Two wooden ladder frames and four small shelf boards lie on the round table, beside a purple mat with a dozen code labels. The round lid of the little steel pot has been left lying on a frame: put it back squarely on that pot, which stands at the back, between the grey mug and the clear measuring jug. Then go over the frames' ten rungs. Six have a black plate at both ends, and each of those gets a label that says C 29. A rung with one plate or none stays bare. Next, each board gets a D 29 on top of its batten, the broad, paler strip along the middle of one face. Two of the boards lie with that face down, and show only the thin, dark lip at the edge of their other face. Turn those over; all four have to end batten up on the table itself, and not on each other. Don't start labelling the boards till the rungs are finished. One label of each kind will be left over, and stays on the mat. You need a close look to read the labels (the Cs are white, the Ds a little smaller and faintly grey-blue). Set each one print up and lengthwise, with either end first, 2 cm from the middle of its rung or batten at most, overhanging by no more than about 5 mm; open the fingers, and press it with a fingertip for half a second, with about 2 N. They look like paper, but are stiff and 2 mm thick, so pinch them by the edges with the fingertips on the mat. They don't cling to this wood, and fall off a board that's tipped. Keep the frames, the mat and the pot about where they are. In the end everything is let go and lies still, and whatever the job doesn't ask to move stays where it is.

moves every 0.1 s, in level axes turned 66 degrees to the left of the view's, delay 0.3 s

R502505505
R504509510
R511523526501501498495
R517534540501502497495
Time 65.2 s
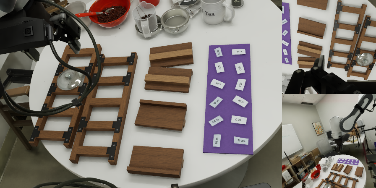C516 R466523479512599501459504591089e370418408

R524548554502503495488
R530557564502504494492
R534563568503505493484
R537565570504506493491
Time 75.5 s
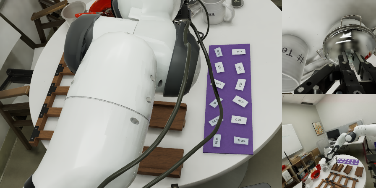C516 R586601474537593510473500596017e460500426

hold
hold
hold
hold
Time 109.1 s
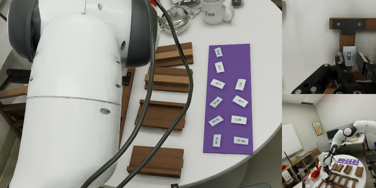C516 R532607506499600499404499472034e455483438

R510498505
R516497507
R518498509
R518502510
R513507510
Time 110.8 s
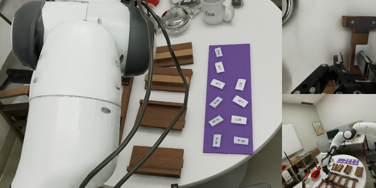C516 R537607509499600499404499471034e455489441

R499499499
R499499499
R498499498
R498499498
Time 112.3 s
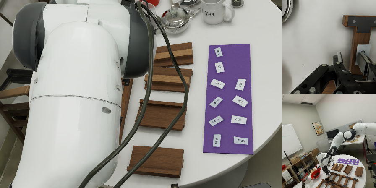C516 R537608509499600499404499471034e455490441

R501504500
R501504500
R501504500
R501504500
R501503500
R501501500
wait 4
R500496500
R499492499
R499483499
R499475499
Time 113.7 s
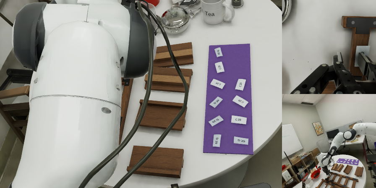C516 R537608509499600499404498471034e455490441

R499463498
R498454497
R499455475500503501500
R500459453500504502500
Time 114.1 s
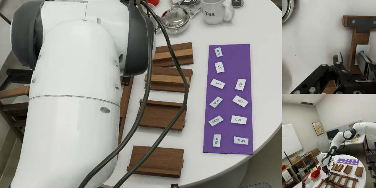C516 R537606509500600499405500470034e455488441

R501472427499509502500
R503483412500513502500
R502491405500519502500
R500495405500524502500
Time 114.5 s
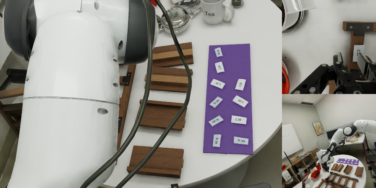C516 R540596503501600500404501472034e454479436

R500495409500530501504
R500493414500535501500
R501492416500539500505
R502492418501541500500
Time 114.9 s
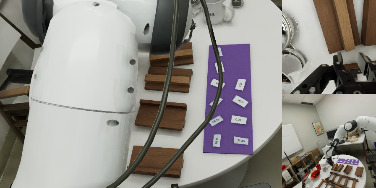C516 R544597470500600499400500495034e455470422

R503498421501542500500
R504504424501543501500
R503515442501542501500
R502524460501540501500
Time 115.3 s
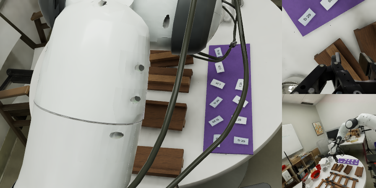C516 R547598442500600499406501535039e454466413

R502527482501536500500
R502530497501532500500
R503527506501526500500
R505522510501521500500
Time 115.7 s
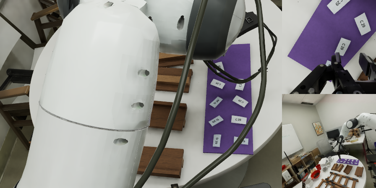C516 R547603422500600499429501570039e455466408

R507516512501514500500
R509512511501509500500
R509509511501505500500
R509508510
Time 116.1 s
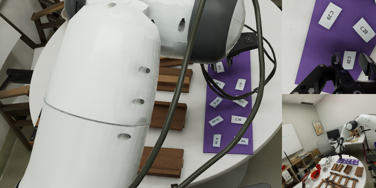C516 R545610420500600499447500585039e456469408

R509507511
R509506511
R509506512
R509505512
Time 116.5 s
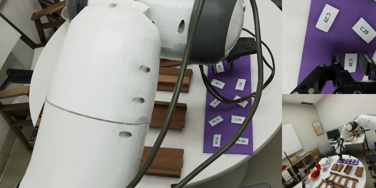C516 R545612420500600499451500587039e457471409

R508505512
R508504512
R508503512
R508503512
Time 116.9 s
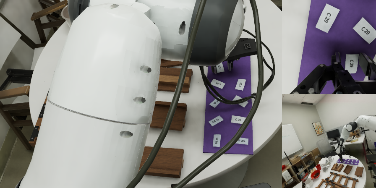C516 R545613420500600500451500587039e457472409

R508503512
R507503511
R504502508
R502501504
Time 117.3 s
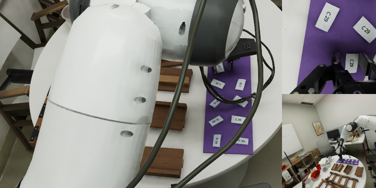C516 R546613420500600500451501587039e457472409

hold
hold
R498499500
R498499500
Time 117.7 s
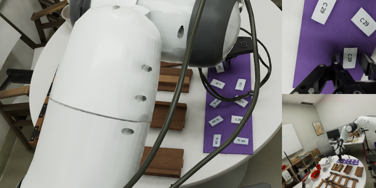C516 R548614423500600500451501587039e458474410

R498499500
R498499499
R498499499
R498499499
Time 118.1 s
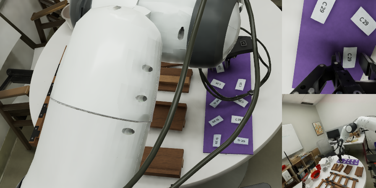C516 R548614423500600500451500587039e458474410

R498500499
R498500500
R498500500
R498500500
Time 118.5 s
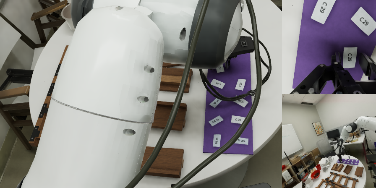C516 R548614423500600500452500587039e458474409

R498500500
R498500499
R498500499499499500469
R498500499499499500469
R498500500499499500472
R497501502500499501482
R497501503500499501488
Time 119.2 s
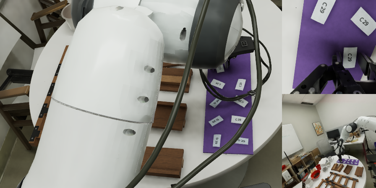C516 R548614422500600500452500588026e458474409

R497501503500499501488
R497492503500499501488
R497484503
R495461509500498500490
R494439511499497500490
R485434529499493499490
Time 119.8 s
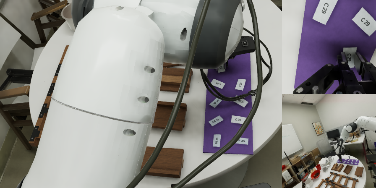C516 R548613423500600500452499587020e457473409

R475438547498488500490
R464457564498481500490
R458476572498475499490
R457490573498469499490
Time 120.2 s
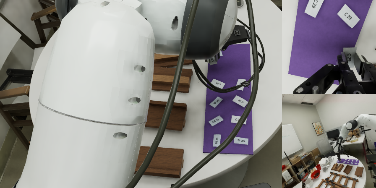C516 R545600432499600502447498585020e454465412

R461496571499465498490
R467498569500462497490
R471498569501459496490
R473496570501458496490
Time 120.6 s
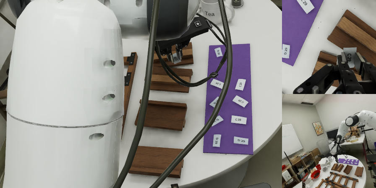C516 R533596455497600500428498570020e450458419

R474495572501457496490
R480499565501458496490
R485505557501460497490
R493513540501464497490
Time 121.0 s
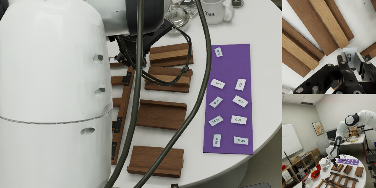C516 R518597481497600499405497530020e448457428

R501520528501468498490
R510521517501474498490
R516520513502479498490
R518516510502486498490
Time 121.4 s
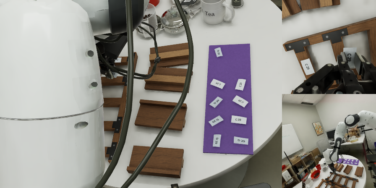C516 R509599497498600498400498491020e447459433

R519513509502491497490
R519509508502495497490
R519507507502498497490
R519505507502499497490
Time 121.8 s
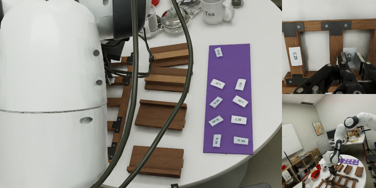C516 R508604499497600498403497474020e449462434

R519504506502499497490
R519504506502499497490
R519504506502500497490
R518503505502500497490
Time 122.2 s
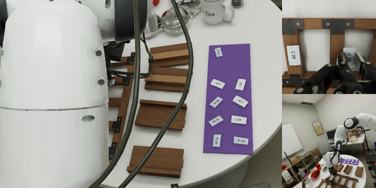C516 R508606499497600498404496472020e449464435

R518503505502500497490
R518502505502500497490
R519501505502500496490
R519501505502500496490
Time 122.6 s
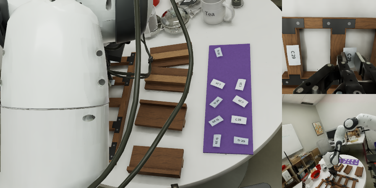C516 R508606500497600498404496472020e450465435

R516502504501500497490
R512502501
R507503500
R503502499
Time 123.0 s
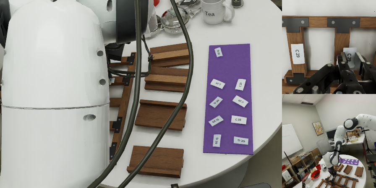C516 R511606501499600500404499472020e450466435

hold
hold
R499498499
R499498499
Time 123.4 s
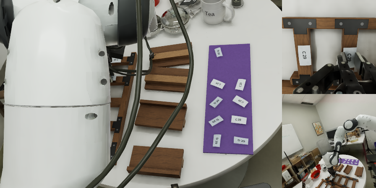C516 R513607501500600500404500472020e451467435

R500498498
R500498498
R499498498
R499498499
R499498499
R499498499
R499499500
hold
R499500500
hold
R499500500500500500514
R499500500500500500513
R499499500500500500513
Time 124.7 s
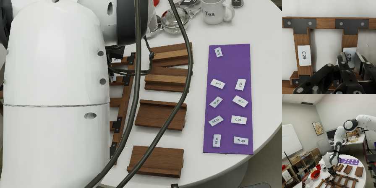C516 R513607501500600499404500472020e451467436

hold
R500497500
R500495501
R506494503
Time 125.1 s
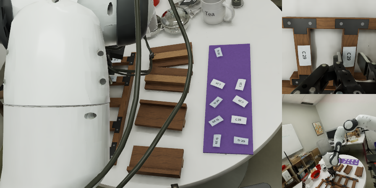C516 R513607501500600499404500472034e450467436

R512495505
R514497506
R515500507
R510504506
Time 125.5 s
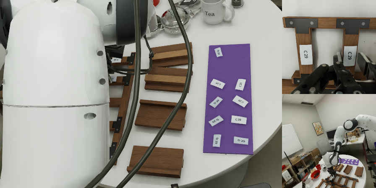C516 R513606501501600500404500472034e450467436

R505508505
R501511504
R499513503500501503500
R499512502
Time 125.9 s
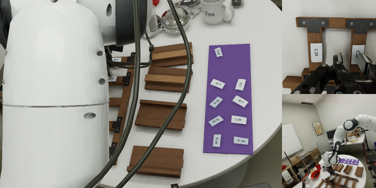C516 R518604502502600500404502471034e450467436

R500511502
R500511503
R501511503
R501512503
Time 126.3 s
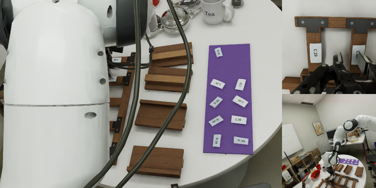C516 R517605502502600500404501471034e451468436

R501513503
R502512503
R502511503
R503509503
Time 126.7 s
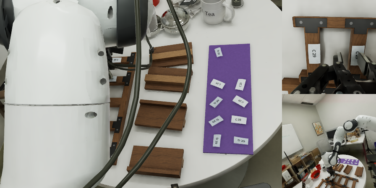C516 R516606502501600499404501471034e451468436

R503508503
R503507504
R502505504
R501505503
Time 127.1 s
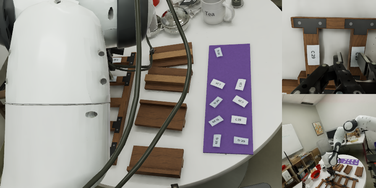C516 R516607502501600499404501471034e451469436

R500504502
R500502501
hold
hold
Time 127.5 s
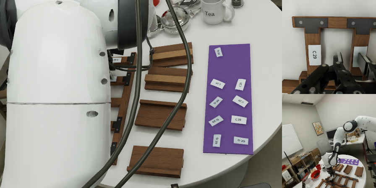C516 R517608503501600500404501471034e451470437

hold
R499501501
hold
hold
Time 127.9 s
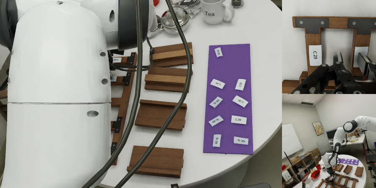C516 R517608503500600500404500472034e452470437

hold
hold
hold
R499496500
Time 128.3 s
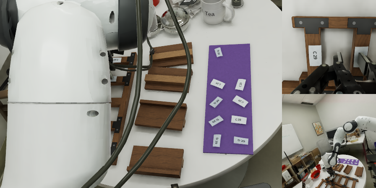C516 R517608503500600499404500472034e452471437

R499491499
R499485499
R499479499
R499469498
R498461496
R501458475
R503458454
R505469427500502500500
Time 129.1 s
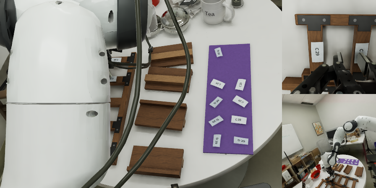C516 R518604504500600500404500472034e451468436

R505479409500504501500
R504488401500507501500
R503492401501509500500
R503494404501511499504
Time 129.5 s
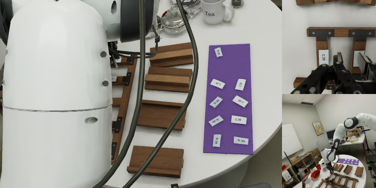C516 R523596491500600499404499473034e450462429

R503494406501512498500
R504494407500513498505
R505494408500514498500
R505498411500515498500
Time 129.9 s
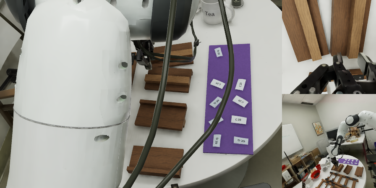C516 R527597465498600499402498482036e450458418

R506502414501515498500
R503513431501515498500
R501523447501514498500
R499529469501512498500
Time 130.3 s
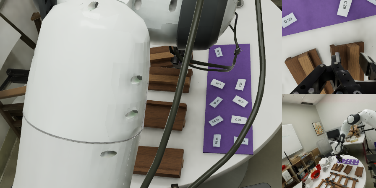C516 R532598434498600499400498499039e449457407

R499531485501512498500
R500527494501511498500
R503521497500510497500
R505515498500508497500
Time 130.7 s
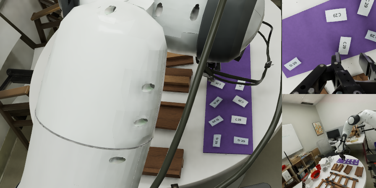C516 R532604420498600499400498509039e450459402

R505510498500506497500
R505507498500505498500
R505505498500504498500
R504504498499504498500
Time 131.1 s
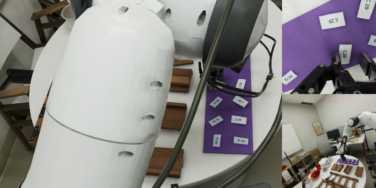C516 R531611420498600500401498516039e453463401

R503504498499504498500
R503503498499503498500
R503503498499503497500
R503502498499503497500
